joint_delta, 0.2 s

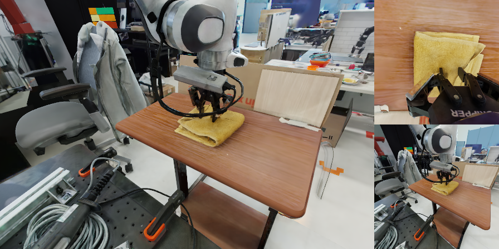R joints -4 33 2 -113 7 146 -15, 613 -13 33, -1 10 -100, -9 99 10, 44. Camera 189 -308 336, 62 57 -54, 65 -76 -6

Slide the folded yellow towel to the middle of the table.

R500451498490496461505540
